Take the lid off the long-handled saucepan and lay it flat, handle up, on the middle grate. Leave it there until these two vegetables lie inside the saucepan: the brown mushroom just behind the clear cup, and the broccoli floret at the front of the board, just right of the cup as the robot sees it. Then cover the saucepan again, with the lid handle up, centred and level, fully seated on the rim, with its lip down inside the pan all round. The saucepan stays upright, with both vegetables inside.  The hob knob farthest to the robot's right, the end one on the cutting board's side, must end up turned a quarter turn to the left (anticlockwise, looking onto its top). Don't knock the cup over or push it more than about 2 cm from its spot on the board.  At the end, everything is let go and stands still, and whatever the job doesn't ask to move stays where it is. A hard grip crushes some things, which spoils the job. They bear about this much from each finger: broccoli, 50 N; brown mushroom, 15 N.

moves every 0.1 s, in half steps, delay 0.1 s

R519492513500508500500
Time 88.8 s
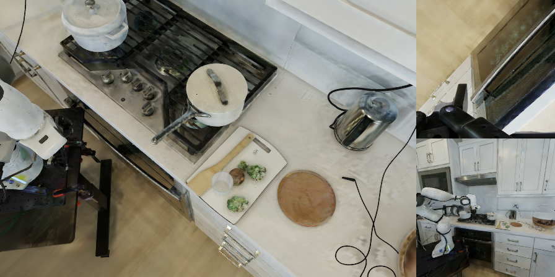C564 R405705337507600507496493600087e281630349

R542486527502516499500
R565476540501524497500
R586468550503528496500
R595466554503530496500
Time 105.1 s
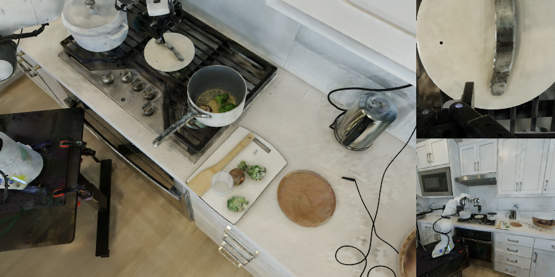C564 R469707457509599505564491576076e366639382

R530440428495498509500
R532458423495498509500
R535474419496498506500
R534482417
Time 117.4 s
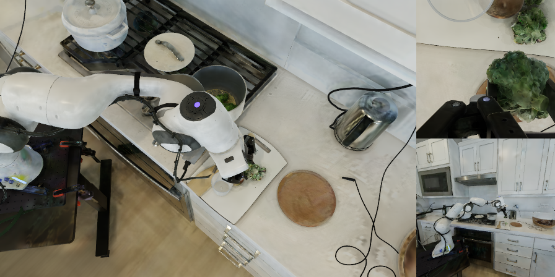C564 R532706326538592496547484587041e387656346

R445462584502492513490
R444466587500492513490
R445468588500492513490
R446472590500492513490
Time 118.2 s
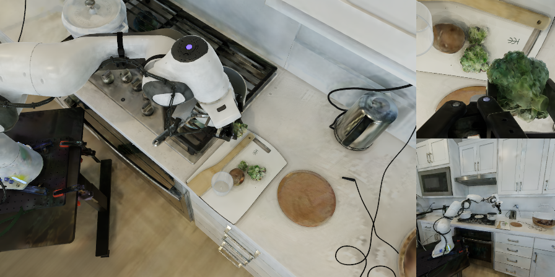C564 R524695353533594499540487591041e381647355

R445484588501490515490
R444488591501490515490
R446490590501492515490
R445492588501492515490
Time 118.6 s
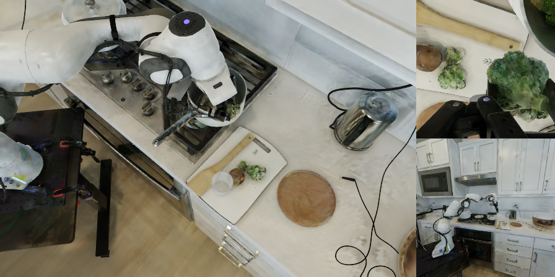C564 R519692367529596501536489593041e380645359

R445494588501490515490
R447494588500490513490
R448494582500490513490
R458494560501494511490
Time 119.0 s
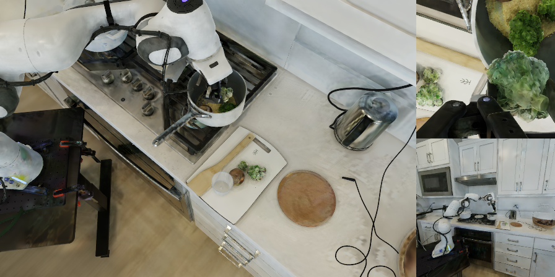C564 R514691381525597502532490594041e378645363

R460494550501494511490
R464494541501494511490
R465494539501496511490
R468494535501496511490
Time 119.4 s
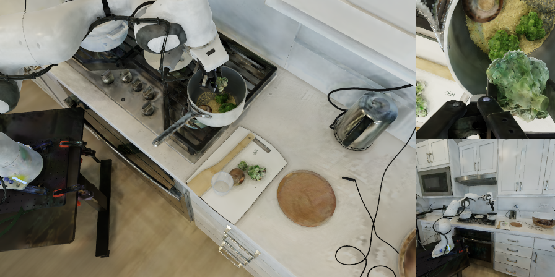C564 R510691389522597503529490595041e378644365

R474492528500496509490
R476492525500496509490
R479490521499498507490
R481492520501498506490
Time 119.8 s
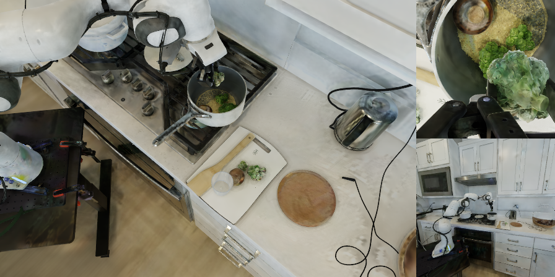C564 R508691394520598503528491596041e377644366

R483492519501498506490
R481492520502498508490
R482492518502498508490
R485492514501498506490
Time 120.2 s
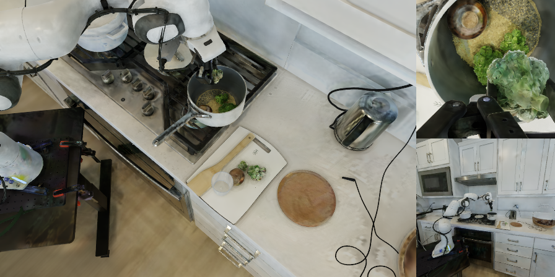C564 R507691396520598504527491596041e377644367

R488494508501498506490
R489496505501498506490
R489496505
R491496504
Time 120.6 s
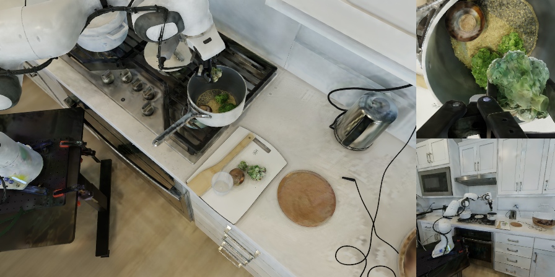C564 R506691397519598504527491596041e377644367

R494496505
hold
hold
R504504500
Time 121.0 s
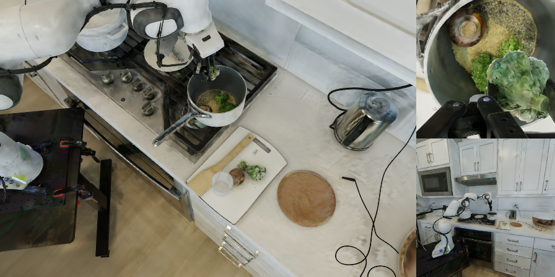C564 R505690398517598504527492596041e377644368

R504504498
hold
hold
hold
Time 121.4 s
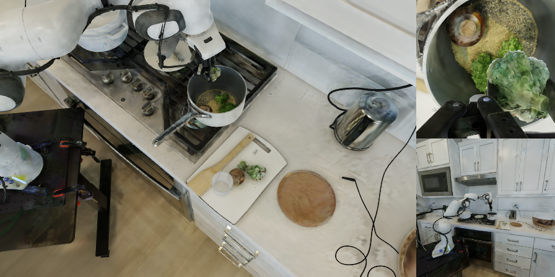C564 R505690398516599504527492596041e378645368

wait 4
R499508503501510502490
R498516505502518504490
R499532512503534507490
R501544517504544509490
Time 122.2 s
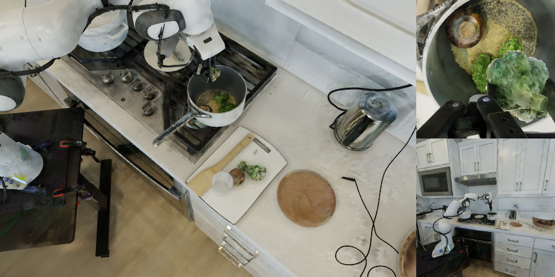C564 R505691398516599504531491595041e379646368

R503552521505550511490
R506552522503554512490
R506558522503552512490
R508564521502548513490
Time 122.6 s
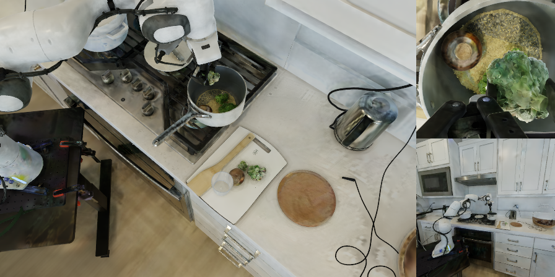C564 R505698400511599503552492585041e381649369

R509576518501536511490
R507584514499526512490
R507586510499518512490
R506576508498512510490
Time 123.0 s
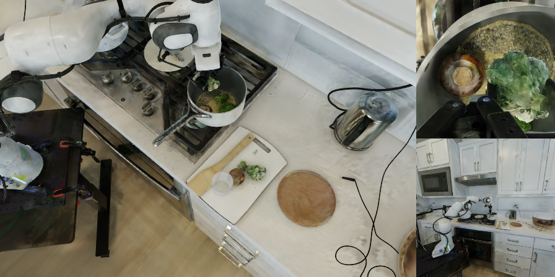C564 R505710401505600501566496575041e385654371

R505562506499508507490
R503548507500506504490
R503536507
R503530507
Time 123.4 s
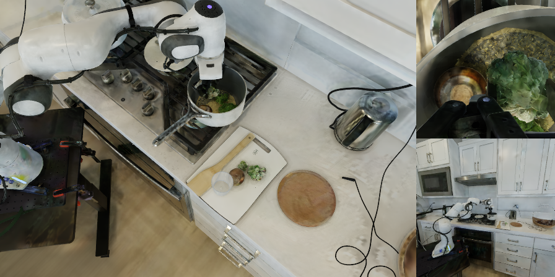C564 R505720401500600500567500574041e388658372

R505524506
R506524508
R506524508
R508526507
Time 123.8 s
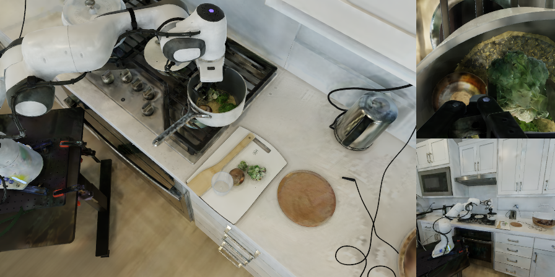C564 R504723402499600500567501574041e388659372

R505528506
R504524505501506497490
R504518505501506497519
R504512505501506497519
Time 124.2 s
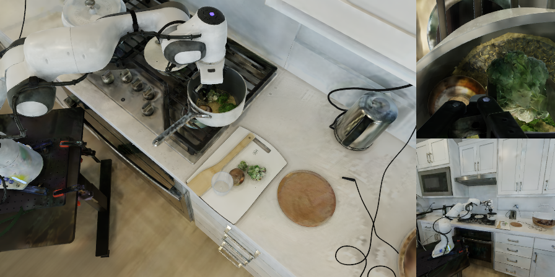C564 R505725402498600499567502574041e388660372

R505510506503504496519
R505508506503504496512
R505508506503504496500
R504508505
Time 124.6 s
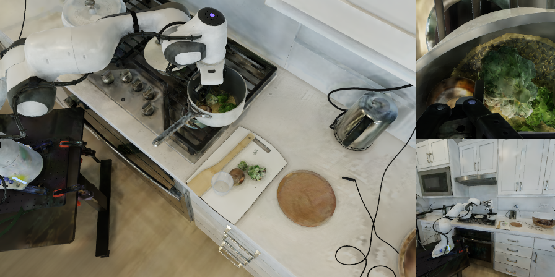C564 R505726402499600500568501574060e389660373

R501506502
hold
hold
R496496500
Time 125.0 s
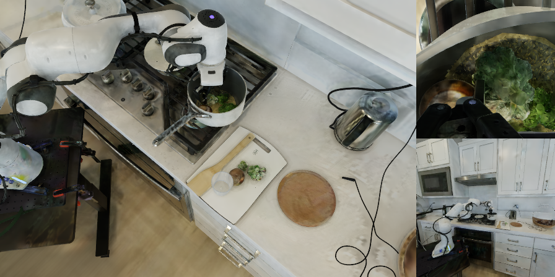C564 R506727402500600501569500573059e388660373

R496496500
R496496500
R496496500
R497496499
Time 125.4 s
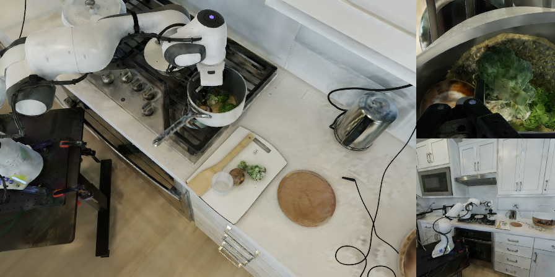C564 R506727402500600501569500573059e388659373

hold
hold
hold
hold
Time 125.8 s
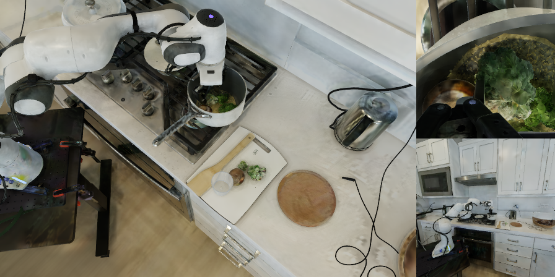C564 R505726402500600501569500573059e388659373

hold
R500476500499500498500
R501452502500500496500
R502414499502500490500
R501384497503498488500
R503370483502492486513
R506370471499484485513
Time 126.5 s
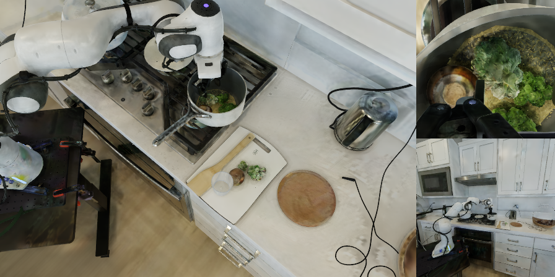C564 R506715403506600502569495573060e385655372

R511398448498472486511
R517424430494464487500
R524458415490458489500
R529482408489452490500
